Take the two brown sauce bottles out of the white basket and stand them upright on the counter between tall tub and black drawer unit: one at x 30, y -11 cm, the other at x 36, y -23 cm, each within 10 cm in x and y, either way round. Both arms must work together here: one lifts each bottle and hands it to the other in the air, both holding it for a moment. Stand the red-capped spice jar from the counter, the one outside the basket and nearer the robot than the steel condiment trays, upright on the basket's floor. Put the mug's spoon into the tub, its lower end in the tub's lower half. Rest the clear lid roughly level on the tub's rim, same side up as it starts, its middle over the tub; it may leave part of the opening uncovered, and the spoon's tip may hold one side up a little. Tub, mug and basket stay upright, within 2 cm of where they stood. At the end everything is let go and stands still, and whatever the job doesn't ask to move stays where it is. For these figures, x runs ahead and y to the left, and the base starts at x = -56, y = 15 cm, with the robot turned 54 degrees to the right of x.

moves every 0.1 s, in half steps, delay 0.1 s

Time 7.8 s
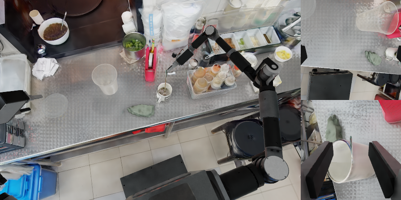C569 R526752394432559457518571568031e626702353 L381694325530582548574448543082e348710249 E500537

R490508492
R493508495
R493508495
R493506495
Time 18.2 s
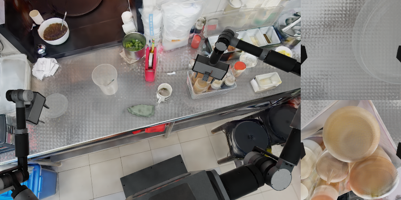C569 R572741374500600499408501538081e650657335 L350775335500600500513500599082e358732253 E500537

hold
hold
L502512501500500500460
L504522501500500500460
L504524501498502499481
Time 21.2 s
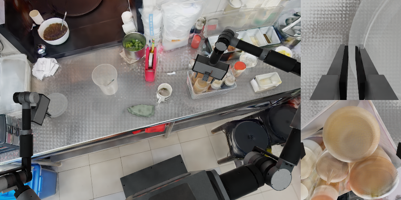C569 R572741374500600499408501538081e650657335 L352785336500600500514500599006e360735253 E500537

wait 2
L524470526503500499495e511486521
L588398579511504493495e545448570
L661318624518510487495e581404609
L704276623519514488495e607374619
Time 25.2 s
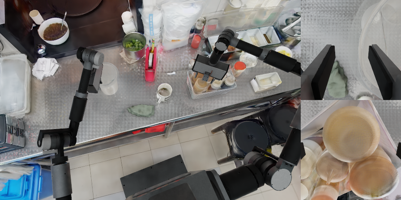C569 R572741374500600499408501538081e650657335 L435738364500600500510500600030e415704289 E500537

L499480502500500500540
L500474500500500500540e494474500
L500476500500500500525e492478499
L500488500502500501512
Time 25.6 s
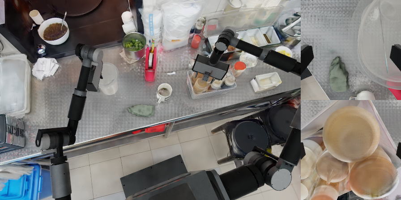C569 R572741374500600499408501538081e650657335 L435734364501600500510500599075e415700289 E500537

hold
hold
hold
hold
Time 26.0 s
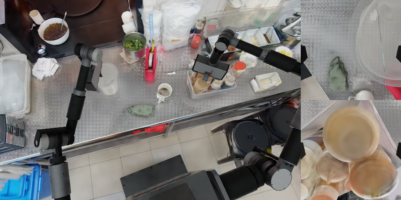C569 R572741374500600499408501538081e650657336 L435732364500600501510499599082e415699289 E500537

R500528500e500508504
R499580497e499526515
R501590492e498530516
R503544491e499514508
R501508496
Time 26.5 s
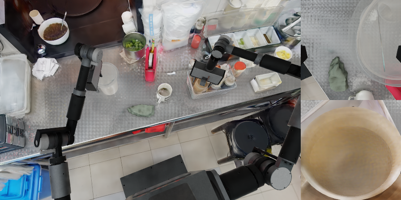C569 R571754373501600499407501538081e650661337 L435732364500600501510499599082e415699289 E500537

hold
hold
hold
R500500500500502500460
R500500500500502500460
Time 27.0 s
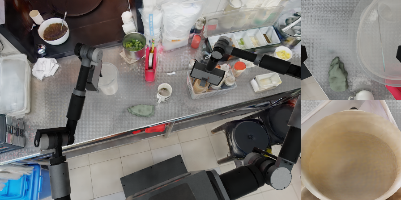C569 R571754373501600499408501538072e650661338 L435732364500600501510499599082e415699289 E500537

R500500500500500500460
R500500500500500500460
R500500500501500498460
hold
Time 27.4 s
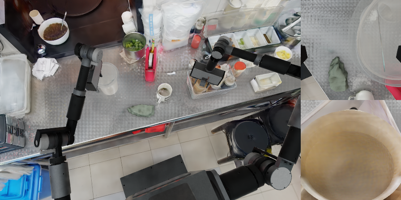C569 R571754373501600499408501539061e649659337 L435732364500600501510499599082e415699289 E500537

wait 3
R496462500501508498490e489474494
R487374495501526492490e463418473
R480310486503538486490e443378451
R483342483506528489490e454400451
R489428494505510498490e482456474
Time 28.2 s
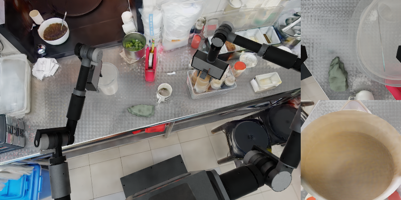C569 R569727371507600499418506556061e642645332 L435732364500600501510499599082e415699289 E500537

R498486499
R500500500
hold
hold
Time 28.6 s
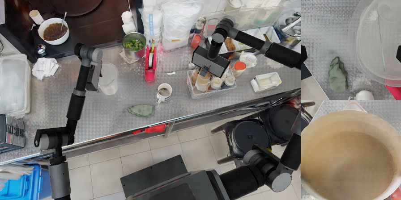C569 R568722370508600500419507559061e639640329 L435732364500600501510499599082e415699289 E500537

R468488501503502503490e483492500
R382454497512508513490e436472500
R287420477516514525490e382452495
R228404440514516533490e346446484
R219410405508514535490e338452470
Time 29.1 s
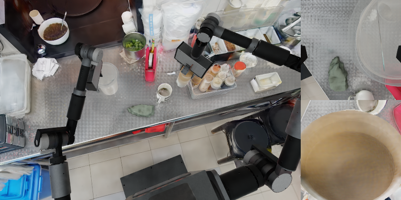C569 R536710367494600508426490566061e624634328 L435732364500600501510499599082e415699289 E500537

R261430391502510529490e359466465
R355460419500506517490e410482473
R443488464500500506490e466494488
R491498495
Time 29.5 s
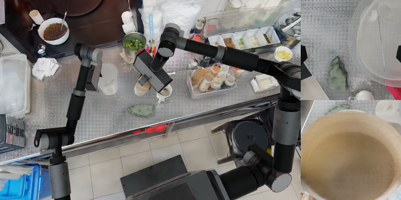C569 R494698348477597511434476571061e598628323 L435732364500600501510499599082e415699289 E500537

hold
hold
hold
hold
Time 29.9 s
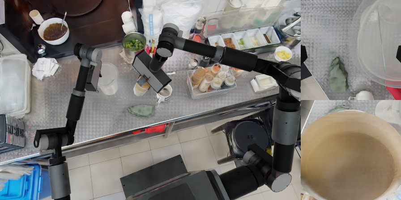C569 R493698348477597511434476571061e598627323 L435732364500600501510499600082e414699288 E500537

L517502500500502494500e502502501
L560500495501504479500e503514499
L606490486501504462500e503528499
L633472475501504447500e503540497
L637448464502504439500e501548496
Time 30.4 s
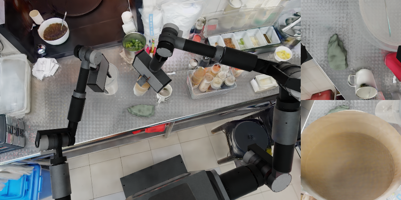C569 R493698348477597511434476571061e598627323 L451730362521598501511496599082e415703288 E500537

L620428459500502438500e500548494
L590420459498502444500e502540494
L560426465498502454500e500534494
L530452477499500474500e500520496
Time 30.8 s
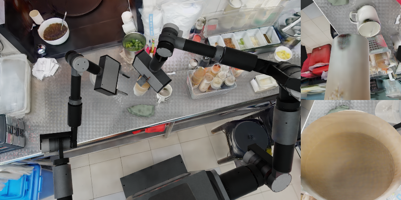C569 R493698348477597511434476571061e598627323 L475715353561580500510492599082e415712287 E500537

L510482491500500489500e501508498
hold
hold
hold
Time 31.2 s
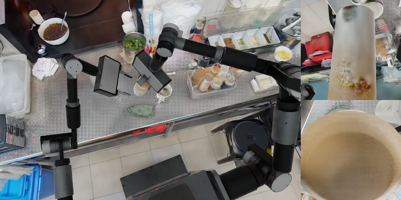C569 R493698348477597511434476571061e598627323 L478711351567574500509491599082e416714287 E500537

hold
L528506500e515504501
L580520498e542514501
L589524495e549516501
L547512494e525508501
L509502499
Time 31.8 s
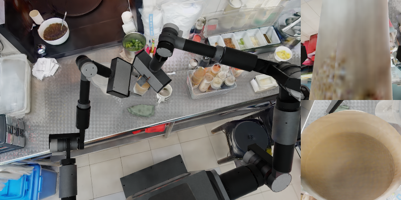C569 R493698348477597511434476571061e598627323 L491714351567574500510491599082e422716287 E500537

L500500500
hold
hold
L497500501500500500460
L500500500500500500460
